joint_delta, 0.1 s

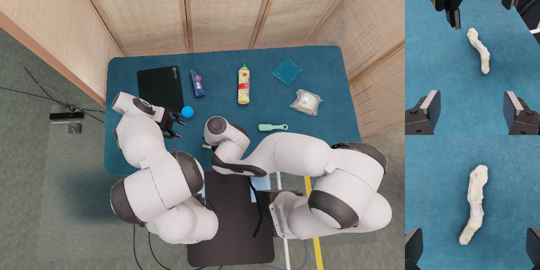R joints 18 11 29 -140 -10 149 88, 326 113 102, 0 0 -100, -98 -21 0, 85. L joints -9 9 31 -136 -39 105 109, 389 270 152, -21 -68 -70, -95 30 0, 53. Camera 125 168 1183, 22 -1 -98, -5 -100 0

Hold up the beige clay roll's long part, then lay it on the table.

R507516492507485508514500 L500500500500500500500501
